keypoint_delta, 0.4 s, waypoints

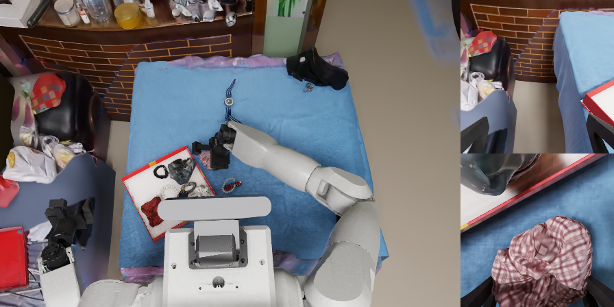R -86 1325 599, -31 95 -2, -5 0 100, 71. L -531 1183 392, -4 37 93, 100 0 4, 89. Camera 1343, -2 90 43, 100 2 0

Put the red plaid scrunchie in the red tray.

R498452500501501505499499495 L500500500499500500499500500
